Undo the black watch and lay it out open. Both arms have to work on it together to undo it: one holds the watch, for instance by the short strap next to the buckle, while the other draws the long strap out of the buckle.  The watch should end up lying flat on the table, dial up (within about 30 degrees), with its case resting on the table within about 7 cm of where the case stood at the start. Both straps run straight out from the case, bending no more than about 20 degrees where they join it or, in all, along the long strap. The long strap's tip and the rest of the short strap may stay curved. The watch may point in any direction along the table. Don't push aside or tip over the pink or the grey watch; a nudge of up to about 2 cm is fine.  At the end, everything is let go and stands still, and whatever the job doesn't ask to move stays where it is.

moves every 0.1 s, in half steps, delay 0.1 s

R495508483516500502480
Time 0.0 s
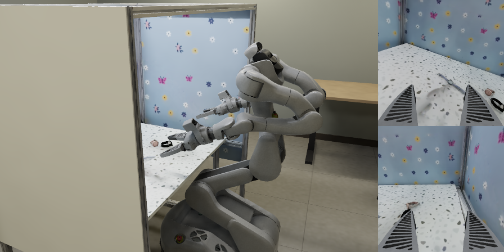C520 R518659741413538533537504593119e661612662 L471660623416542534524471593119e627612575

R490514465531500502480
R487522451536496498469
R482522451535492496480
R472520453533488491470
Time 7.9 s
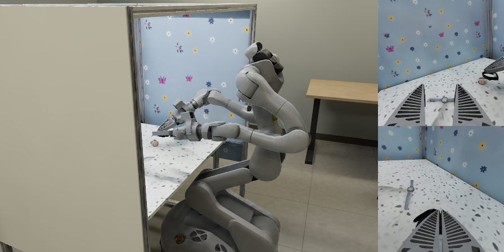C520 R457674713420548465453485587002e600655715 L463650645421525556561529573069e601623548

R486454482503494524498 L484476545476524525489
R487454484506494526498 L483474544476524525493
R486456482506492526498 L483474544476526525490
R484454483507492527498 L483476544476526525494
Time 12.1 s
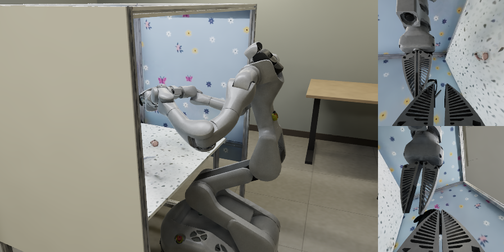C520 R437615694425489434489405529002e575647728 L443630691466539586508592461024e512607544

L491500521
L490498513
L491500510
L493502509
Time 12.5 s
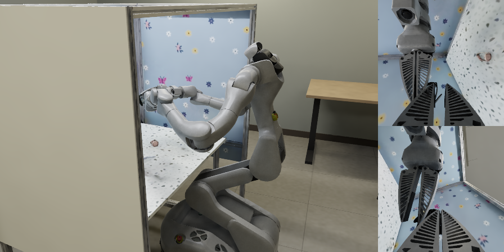C520 R437615694425489434489405529002e575647728 L442631695466538586508592462024e510609546

L493502509
L492502507
L493498505500500500489
L495494504500500500489
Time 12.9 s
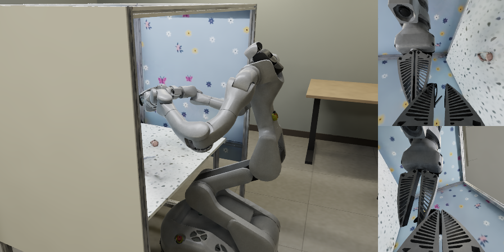C520 R437615694425489434489405529002e575647728 L441631696466538586508592462018e509609547

L498492505500500500490
L502492504
L501494502501500497491
L501498502501500497495
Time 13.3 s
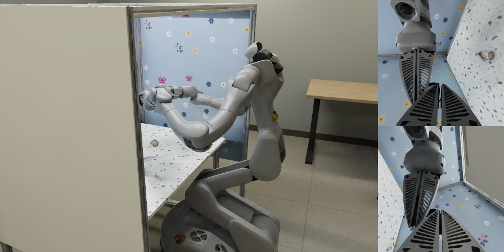C520 R437615693425489434489405528002e575647728 L440630696466538586507592462002e508609548

hold
hold
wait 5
R502496504490498502498 L501498502505492496499
R504492509476494503498 L503496501508486493499
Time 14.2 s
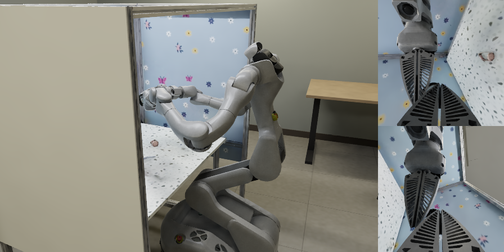C520 R437615694426487434490405530002e575647728 L440630697466538586510592463001e509611548

R505490511468492502498 L504498500510482494499
R502490510468492502498 L503500501510482494499
R502486510467494505498 L503500501510482494499
R501484513467494503498 L503498501510482494500
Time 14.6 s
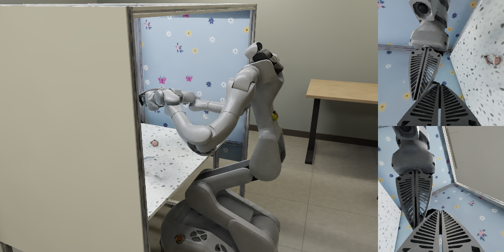C520 R438614696429472435489414549002e572647725 L441629697457534584518594472001e512616548

R501486513467494503498 L504500500510482494500
R502486514467494503498 L502500499511482495500
R501486513466494501498 L504500500511482495499
R500486511466494501498 L504498500511480495499
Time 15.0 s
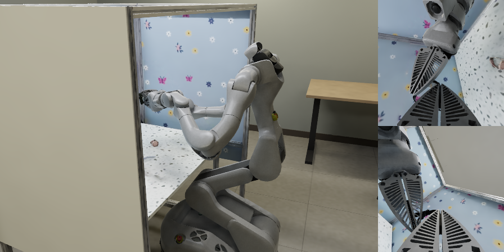C520 R438612698432457440487427567002e568647721 L442629698448530580525595481001e515622551

R500488511468494500498 L502496499511480495499
R500490511468494500498 L502494499512482497500
R500492511467494498498 L502496499510482498500
R499492509467494498498 L501496497510482498500
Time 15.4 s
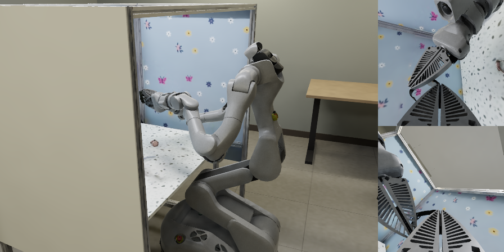C520 R438610700434445449483445582002e565646717 L443629698439525575529595491001e518629556

R497492510469496498498 L499494498512482497500
R497494508469496498498 L499494498512480497500
R497496510468494496498 L501496497511480500500
R499498509467494494498 L502494499511482500499
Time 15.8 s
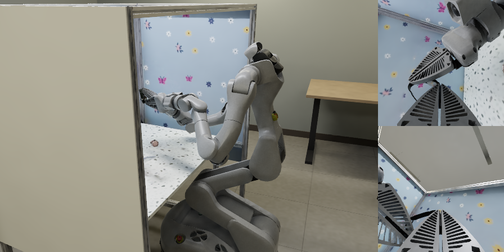C520 R438609702435436460479464591002e564647711 L443628698430521568530595502001e520637563

R498498512467496492498 L499494498511482500500
R497502508467496492498 L499496498511480500499
R496502510467496492498e520512459 L499496498511480500500
R496502510468496491498 L499496498513480499500
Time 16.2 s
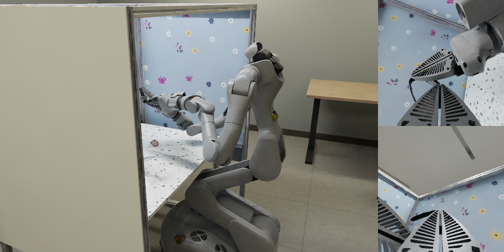C520 R437608704432432472475485596002e568649705 L444628698422516560529595513001e524644573

R496502510468496489498 L500496500511482500499
R495504513468496489498 L499496498511482500499
R495506509468494489498 L499498498512480502499
R495504509467494488498 L498498496512476502499
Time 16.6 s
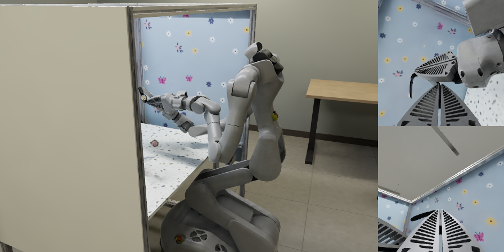C520 R436608706429432485472508596002e573651700 L444627699415511551526594523001e528649583

R497504503479496491498 L498500496507486501500
R501504502492498497498 L498500496504494498500e521508515
R499504503 L498500494e514504503
L498498496
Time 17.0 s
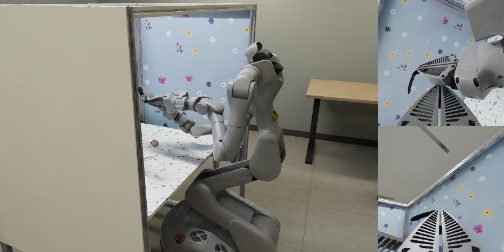C520 R435608706426433489471517594002e577652697 L444627699412510546525593528001e532652590

L498498494
L498498494
L498498496
L498498496
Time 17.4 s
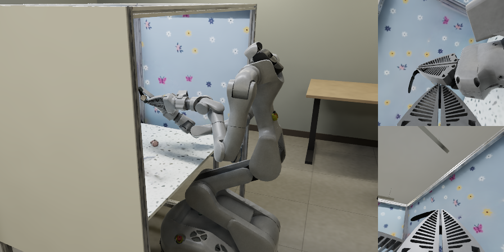C520 R435609706426433489471517594002e577652697 L444627699411510545525593528001e533652590

hold
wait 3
L500500500500500500514
L500500500500500500509
L500500500500500500507
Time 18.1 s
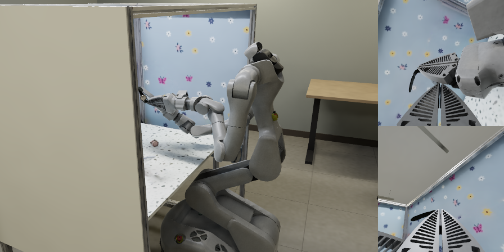C520 R435609707426433490471518594002e577652697 L444627698411510545524593528010e533652590

hold
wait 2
L498504494
L494508485
L499508481
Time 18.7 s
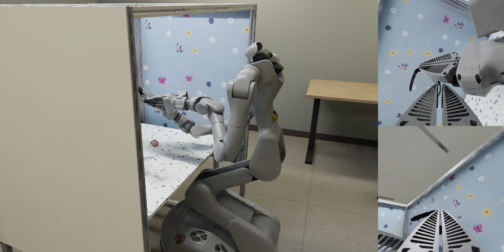C520 R435609707426433489471518594002e577652697 L443627697411510545524593528010e533652589

L505508481
L507508480
L507508480e521502472
L497506493e514502486
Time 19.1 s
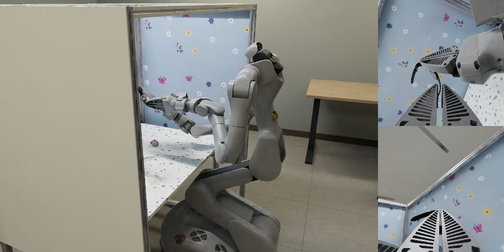C520 R435609706426433489471518594002e577652697 L444628692411509544524593528010e534652585

L492508507
L489504511
L492500507
L492498507
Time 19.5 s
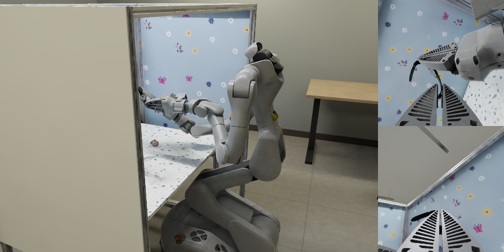C520 R435609706426433489471518594002e577652697 L442629693411510545525593528010e535652584

L491498510
L489498511
L489498511
L491498510
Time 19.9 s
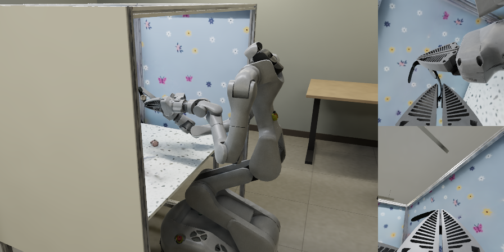C520 R435609706426433489471518594002e577652697 L440629694411510545525593528010e534652585

L497498508501502502491
L500498504501502502491
hold
hold
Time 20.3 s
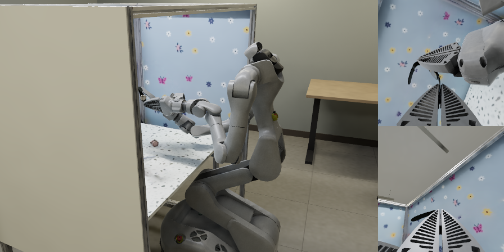C520 R435609706426433489471518594002e577652697 L440629694411509545524593528003e534652585

hold
hold
hold
hold
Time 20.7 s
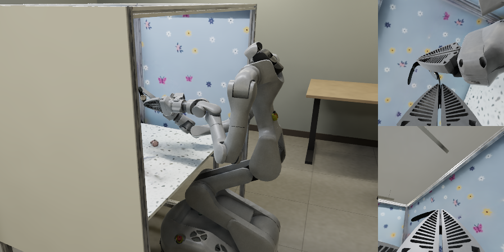C520 R435609706426433489471518594002e577652697 L440629694411509545524593528003e534652585

hold
R500500500500500500514
R500500500500500500508
R500500500500500500506
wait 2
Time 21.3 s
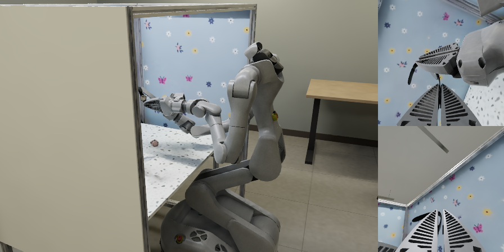C520 R435609706426433489471518594011e579653699 L440629695411509545524593528003e534651583

hold
R503502497511500489500 L500500500505502507498
R505506491521500476500 L500500500510506513498
R509512494521502472500 L502506499510506513498
R508514499517504472500 L503510501508506514498
R506512504499506470500 L503510501507506512498
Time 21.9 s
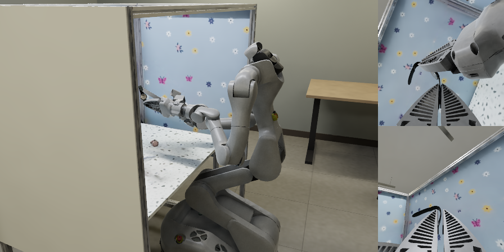C520 R436609705416448483474511596011e590655704 L440628695413497549516592535003e537651578

R504512509484508472500 L503510501506506509498
R504512509476506473500 L503506501506504509498
R501510513472506475500 L501504502506504509498
R503510512472504475500 L501506502506504509498
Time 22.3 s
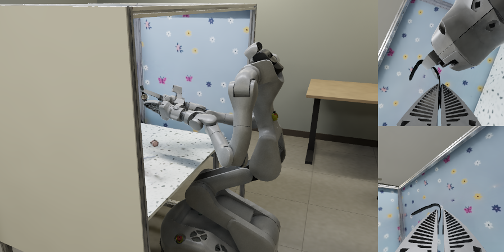C520 R436611707407464494482529594011e599656703 L440628695415489552511591539003e539650573

R503508512471504477500 L501506502506504510498
R503508512471502477500e504500468 L501506502506504509498
R503508512469500478500 L501506502504504509498
R502508510468498481500 L500504500506504510498
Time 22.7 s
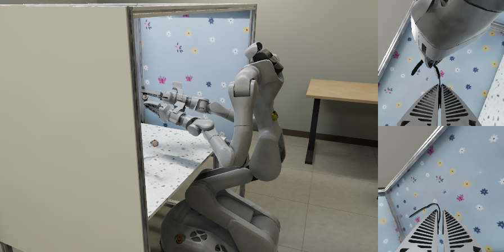C520 R436613709402479501490550586011e601656698 L440628696418480553506590543003e539649571

R501508508469496482500 L500506500506504510498
R503504514469494482500 L501506502506504509498
R504498516467492483500 L499506503506504509498
R504494516468490485500 L498502501506504509498
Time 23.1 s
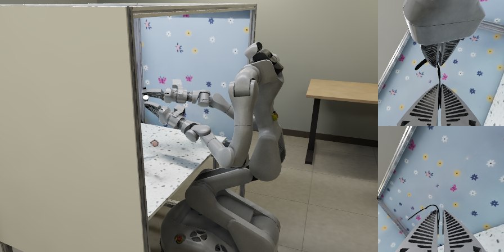C520 R437615712400493500495570571011e597656695 L440628696421472554502588547003e539648569

R504494516469488487500 L498500501506504510498
R504494520467492494500 L499500503506506510498
R503494524467496498500 L497502503506506510498
R504496535472498501500 L496500502507504512498
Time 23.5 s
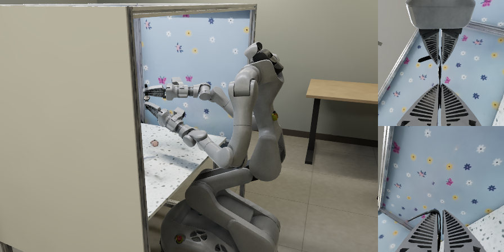C520 R438615715400498495496585553011e591655694 L441628696425464556497586552003e536648570

R506490541478500505500 L498502501510504513498
R511474543500500511500 L497502503513508516498
R514462540521498513500 L500500506515510520498
R510476530518500508489 L497500503507506512498
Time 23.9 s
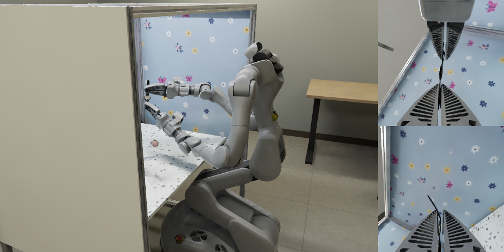C520 R440611723401492494490586551011e590655695 L441628696433451555490580559003e533647571

R502492510508500503489 L498500505
hold
hold
hold
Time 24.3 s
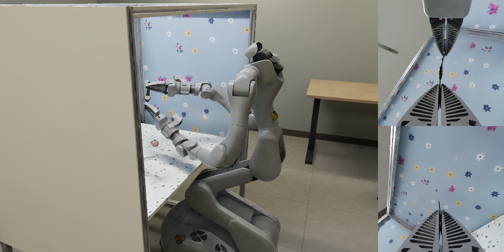C520 R440609724401491493489584553003e591655699 L440628697434449555489579560003e531647573

R500496511
R499490520
R500490515
R501492513
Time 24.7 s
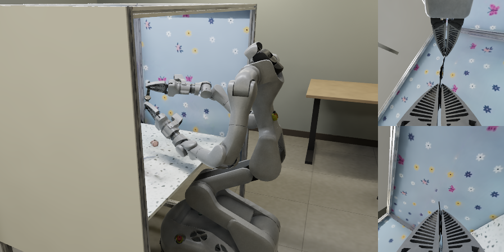C520 R440609724401491492488584554003e590655699 L441628697434449556490579560003e530647573

R500498506
R501502497
R500502500500502500523
R500498500500500500523 Le509506505
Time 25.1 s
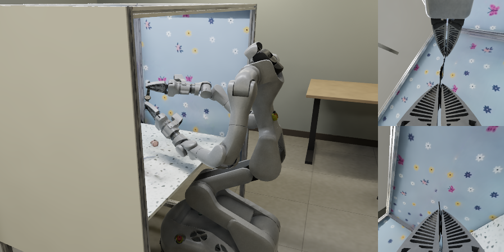C520 R440610725401491493489584554008e590655699 L441628697434449556490579560003e531647573

R500498500500500500518 Le509506505
hold
hold
hold
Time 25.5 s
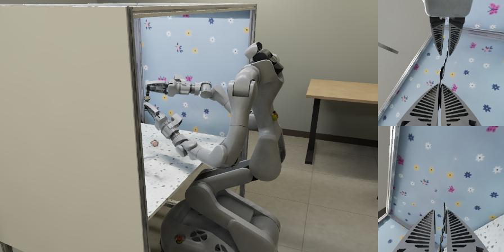C520 R440610725401491493489584554025e591655699 L440628697434450555490579560003e531648573

hold
R524500501
R544502502
R539508501
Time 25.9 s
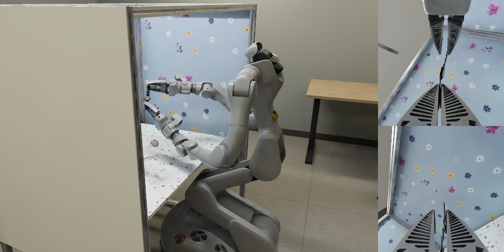C520 R444609725401491494489584554025e593656699 L440628697434449556490579560003e531648573

R532508498
R530506501
R528506499
R523504499e517500489
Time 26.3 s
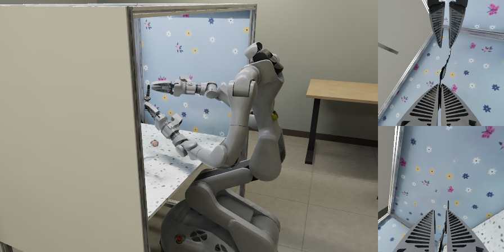C520 R450610726401491494489584554025e598656698 L440628697434449556490579560003e532648573

R519504499
R516502498
R514502498
R513502499
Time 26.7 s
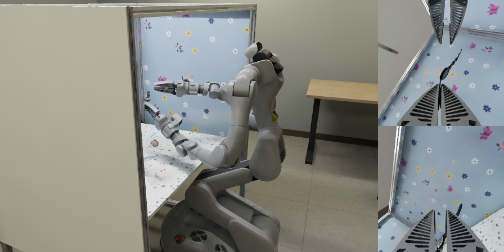C520 R453610726401491494489584554025e601656697 L440628697434449556490579560003e532648573

R513502499
R513502499 Le509506505
R510500498 Le511506506
R506500498
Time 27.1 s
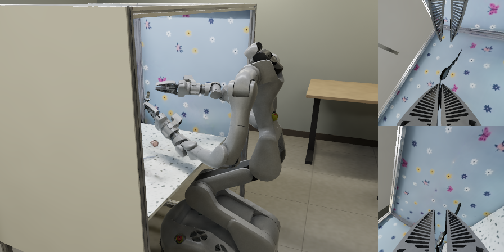C520 R455611726401491494489584554025e602656696 L440628697434449556490579560003e532648573

hold
hold
hold
hold
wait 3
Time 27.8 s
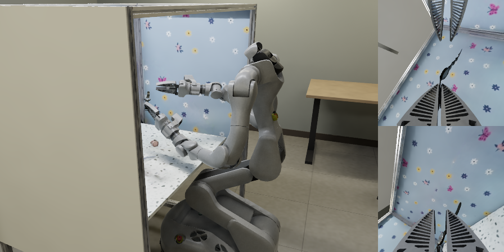C520 R455611726401491494489584554025e603656696 L440628697434449556490579560003e533648573

L507512497506512489498
L515526494511524480498
L520532492514528475498
L520534492513528473498
L521534494512528471498
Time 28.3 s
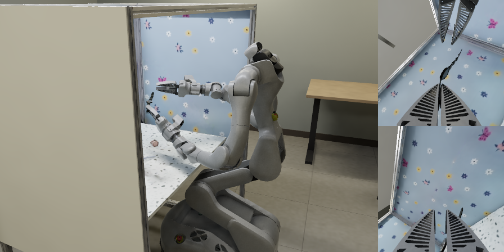C520 R455611726401491493489584554025e603656696 L444634696437455563514573566003e533646568

L523532493511526469498
L524532495509524468498
L526530496509524468498
L526528496509522468498
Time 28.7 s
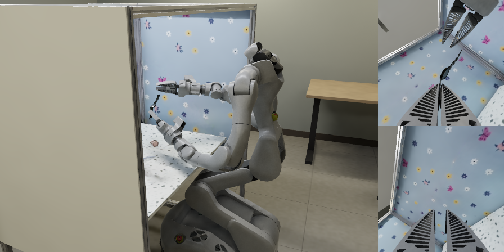C520 R455611726401491493489584554025e603656696 L449641696439464571541563567003e534643562

L524528497508522467498
L525530498507520465498
L527528498505518464498
L529528501503518464498
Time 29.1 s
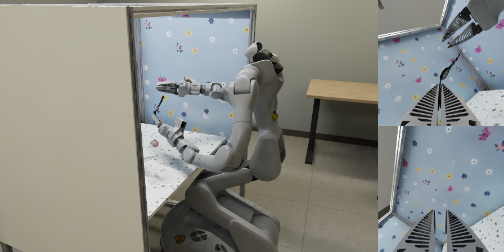C520 R455611726401491493489584554025e603656696 L454646696442475578564546562003e535639556

L527532502500516463498
L525534503499514461498e514480471
L527534502499514461498e514480471
L529536503497512460498
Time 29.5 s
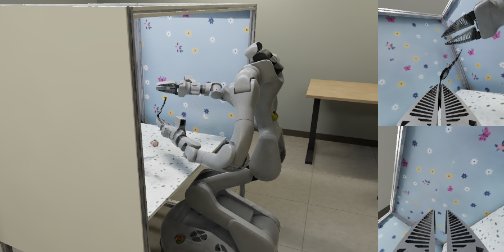C520 R455611726401491493489584554025e603656696 L460652696446489584580526554003e536635550

L528534506494512459498
L530534509494512459498
L532534509493510462498
L532534509492510460498
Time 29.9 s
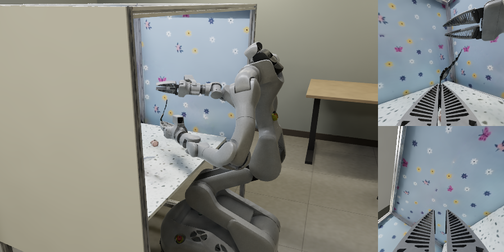C520 R455611726401491493489584554025e603656696 L465658698452506587588504548003e536630545

L532534511490510461498
L531534511489508461498
L531532511489508461498e490492497
L527528513489506461498e487500505
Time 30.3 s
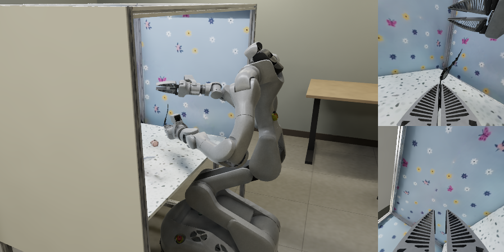C520 R455611726401491493489584554025e603656696 L470664699461524589588482544003e533627544

L530530516488506460498
L526528515487504462498
L523526514487504462498
L524526516487502462498
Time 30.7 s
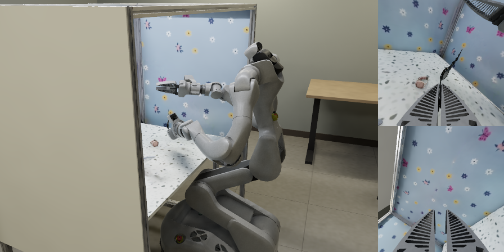C520 R455611726401491493489584554025e603656696 L477671702473541587581460544003e529628547

L519528514486502465498
L519532516486502465498
L522534517485500463498
L520538518485498463498e467530561
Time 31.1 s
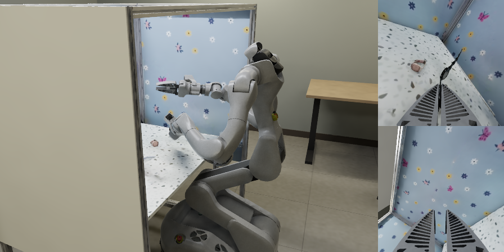C520 R455611726401491493489584554025e603656696 L481678704486556582568445549003e522631554

L518540518486498465498e467526561
L515522516492500480498
L507518512496498484498
L513526510495498483498
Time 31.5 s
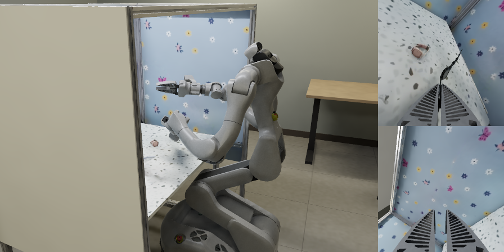C520 R455611726401491493489584554025e603656696 L483684706495563578556437554003e518635562

L512530508493498483498
L509520507497498486498
L507516506497498488498
L506510504497500493498
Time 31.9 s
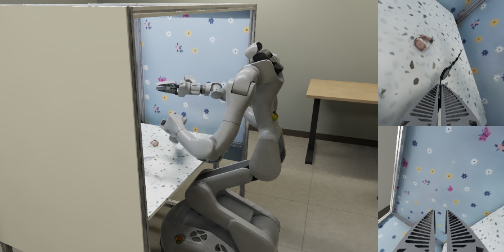C520 R455611726401491493489584554025e603656696 L485690707500566575548434558003e516636566

L506504504503500486498
L506502504507498475498
L503504501508498471498
L501502502509500470498
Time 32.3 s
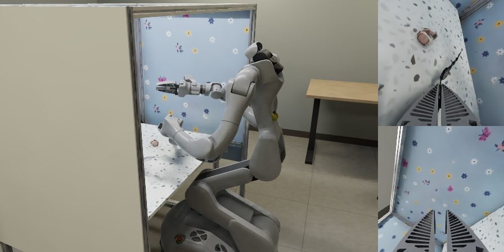C520 R455611726401491493489584554025e603656696 L485691708508563577537426557003e515636567

L500502500510500472498
L500502500510500472498
L501502502513500473498
L503504501515502474498
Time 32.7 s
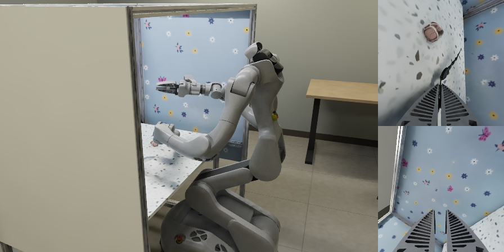C520 R455611726401491493489584554025e603656696 L484692708518554582521416551003e512635569

L507504501510502483498
L504504500504502494498
L505498502e488490498
L504498500e488490498
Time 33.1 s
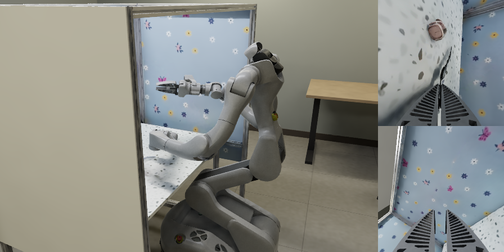C520 R455611726401491493489584554025e603656696 L486693708523548584514412546003e510634570

L495496498
L499492503
L503496501
L503498501
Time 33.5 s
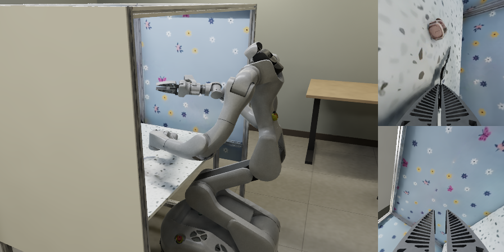C520 R455611726401491493489584554025e603656696 L485692708523548584515412546003e510633570

hold
hold
hold
hold
